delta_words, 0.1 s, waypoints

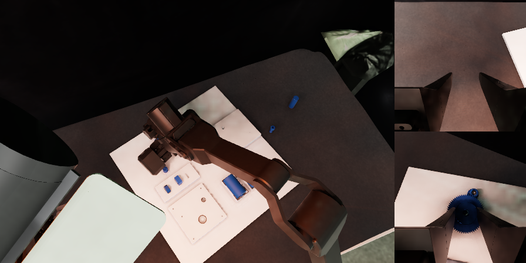R -93 732 304, -39 85 35, 67 0 74, 29. L -322 669 97, -18 85 49, 93 0 36, 42. Camera 778, 0 91 42, 100 1 0

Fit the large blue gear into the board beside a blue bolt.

R down 5 tipaway 0 close 10 L left 1 near 1 tipaway 0 open 1
